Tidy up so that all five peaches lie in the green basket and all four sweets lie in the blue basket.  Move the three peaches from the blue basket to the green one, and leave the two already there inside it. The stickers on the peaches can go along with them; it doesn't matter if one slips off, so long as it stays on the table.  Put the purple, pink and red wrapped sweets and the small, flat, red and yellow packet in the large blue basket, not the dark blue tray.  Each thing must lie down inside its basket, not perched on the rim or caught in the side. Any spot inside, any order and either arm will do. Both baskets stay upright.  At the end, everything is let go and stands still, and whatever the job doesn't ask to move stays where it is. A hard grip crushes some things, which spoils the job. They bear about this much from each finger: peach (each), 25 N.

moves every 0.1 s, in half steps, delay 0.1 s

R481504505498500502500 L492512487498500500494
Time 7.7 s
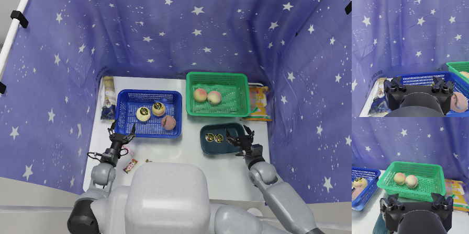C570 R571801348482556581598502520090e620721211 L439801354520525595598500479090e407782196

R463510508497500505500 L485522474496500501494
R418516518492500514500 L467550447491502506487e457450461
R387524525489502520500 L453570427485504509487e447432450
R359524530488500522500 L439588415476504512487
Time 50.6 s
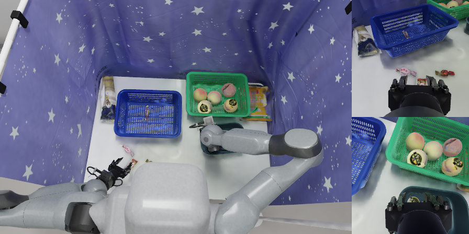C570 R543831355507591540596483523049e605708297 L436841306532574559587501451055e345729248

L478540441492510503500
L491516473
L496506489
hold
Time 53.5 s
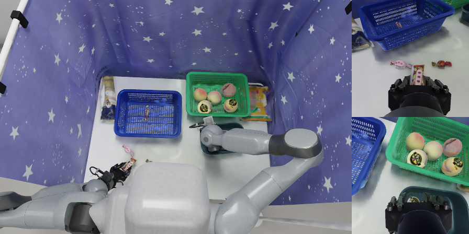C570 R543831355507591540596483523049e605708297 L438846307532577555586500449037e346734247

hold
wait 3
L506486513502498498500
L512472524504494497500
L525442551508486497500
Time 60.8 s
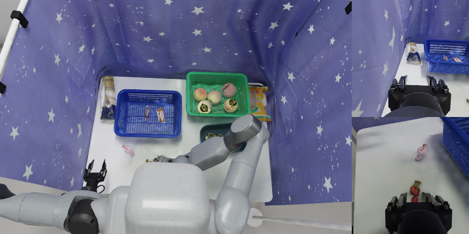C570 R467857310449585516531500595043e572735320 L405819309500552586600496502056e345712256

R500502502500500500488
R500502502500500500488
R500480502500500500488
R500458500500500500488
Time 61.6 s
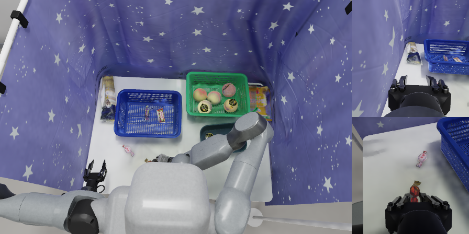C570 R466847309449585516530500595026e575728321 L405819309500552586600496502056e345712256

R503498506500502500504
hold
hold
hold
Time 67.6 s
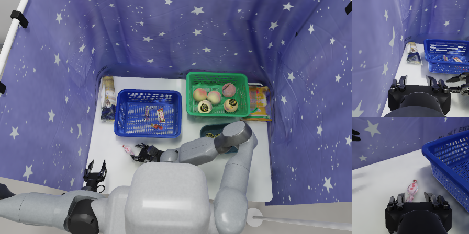C570 R437854329431567528543507590055e565750318 L405819309500552586600496502056e345712256

R471524507
R484512501500498500494e496524489
R494504499500498500494e508522486
R500502498498502500488
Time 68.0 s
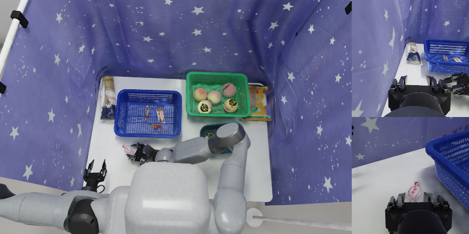C570 R433857329431567527541506591050e561754318 L405819309500552586600496502056e345712256

R502504502498502500488
R502502500498500500488
R502502500500500500488
R510484498500500500488
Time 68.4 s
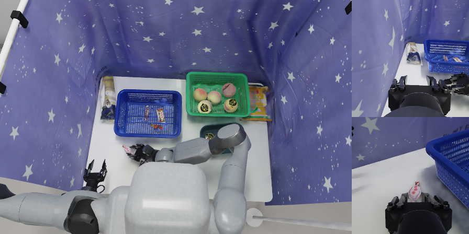C570 R433857329431567527542507591037e562755317 L405819309500552586600496502056e345712256

R515466493500500500488e531492493
R521450494500500500488e541482493
R524442496500502502494
R514462500500500502494
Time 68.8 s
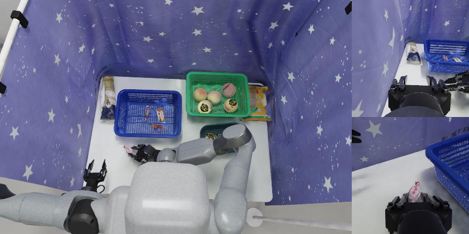C570 R437849327431567527542507591033e567753316 L405819308500552586600496502056e345712256

R504484501500500500494
R500496502500500500504
R498496500
R498496500
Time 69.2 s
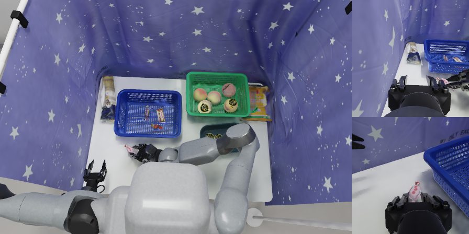C570 R437848328431567527542507591033e569751316 L405819308500552586600496502056e345712256

R498496500
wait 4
R500480502
R500462502502500502500
R502422510505498503500
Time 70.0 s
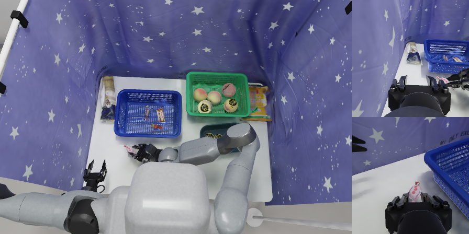C570 R437845328430566527542507591033e570749316 L405819308500552586600496502056e345712256

R507394515507496503500
R510392557509496505500
R516410591509496503500
R526458625510498498500
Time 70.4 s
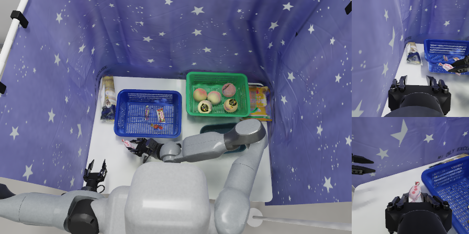C570 R438827333427564526538505592033e575740317 L405819308500552586600496502056e345712256

R526490642510498498500
R529542635507498495500
R529570623507498493500
R524596591503498491500
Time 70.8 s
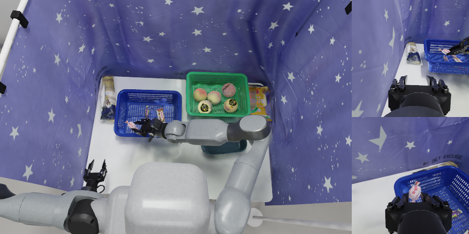C570 R443829361428563528535499594033e575735319 L405819308500552586600496502056e345712256

R520610568501498492500
R511598543501498494500
R507582529
R502560514
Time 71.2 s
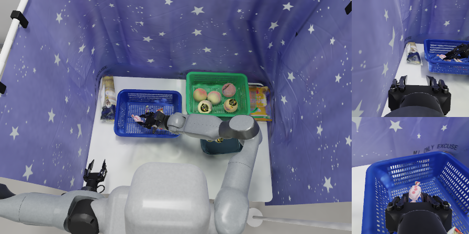C570 R446844371429565528534497594033e569740320 L405819308500552586600496502056e345712256

R503550508
R500536500
R500528498
R497518496498500498522
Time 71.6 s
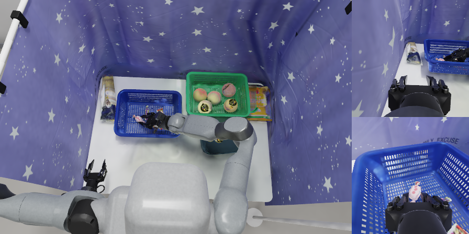C570 R446853373430565528534497594033e565745320 L405819308500552586600496502056e345712256

R497512496500500498522
R497506496500500498517e501512496
R499504496500500500505e503512495
hold
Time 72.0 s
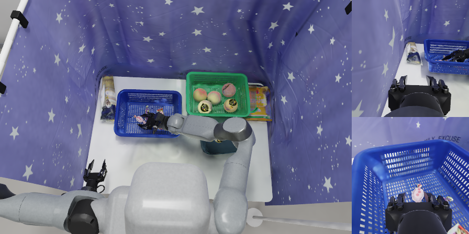C570 R446854373430566528533496594054e564746320 L405819308500552586600496502056e345712256

R502504498
R502504498
hold
hold
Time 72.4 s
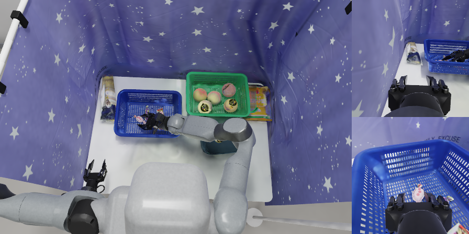C570 R446854372430566527534497594054e565747319 L405819308500552586600496502056e345712256

hold
hold
R511486496
R525470492
R540428485498498500500
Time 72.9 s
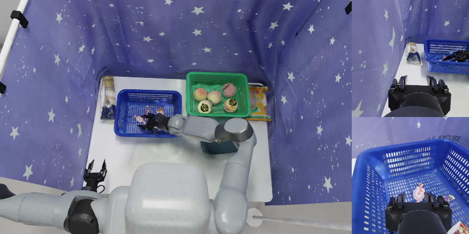C570 R447853371430566527533497594054e567745319 L405819308500552586600496502056e345712256

R551398479
R552380461498500502500
R549382443
R542404412
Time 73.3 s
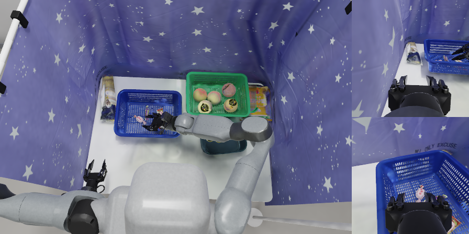C570 R457832362430567524532499595054e583733315 L405819308500552586600496502056e345712256

R538426392
R533450375502500500500
R529462375
R520476403
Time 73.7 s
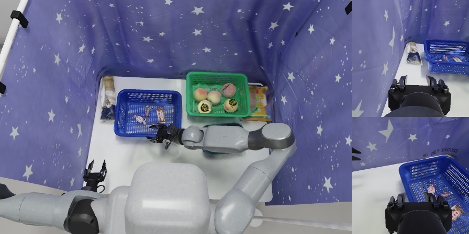C570 R463821340430566526533497594054e595726307 L405819308500552586600496502056e345712256

R513486433500500500500
R507494472
R502498487
hold
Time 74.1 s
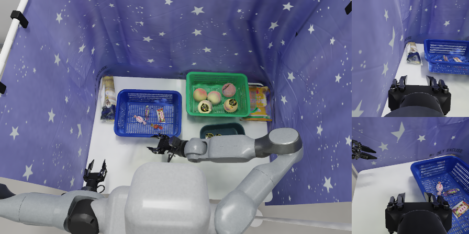C570 R465819331430566526533497594054e600726303 L405819308500552586600496502056e345712256

hold
hold
hold
hold
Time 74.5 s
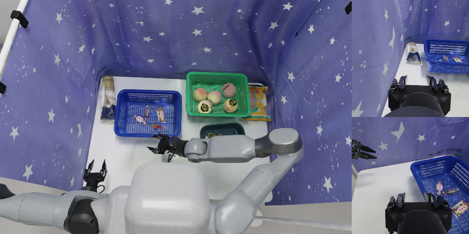C570 R465819331430566526533497594054e600726303 L405819308500552586600496502056e345712256

hold
hold
hold
hold
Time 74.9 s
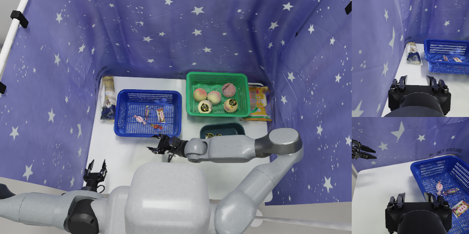C570 R465819331430566526533497594054e600726303 L405819308500552586600496502056e345712256

hold
hold
hold
hold
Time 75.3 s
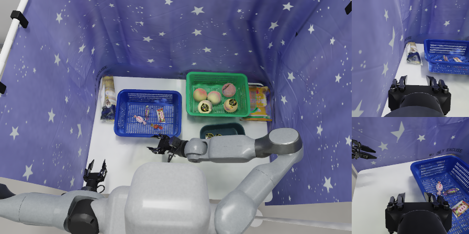C570 R465819331430566526533497594054e600726303 L405819308500552586600496502056e345712256

done
